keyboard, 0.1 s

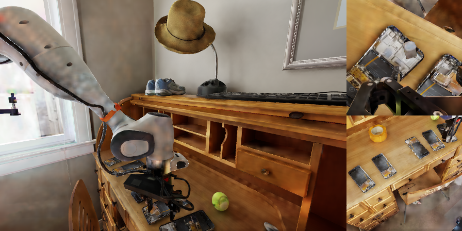R -42 417 406, 1 100 -2, -91 2 41, 78. Camera 638, 0 19 98, 100 0 0

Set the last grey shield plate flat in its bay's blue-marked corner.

> d2 f1 s5 q4 x1
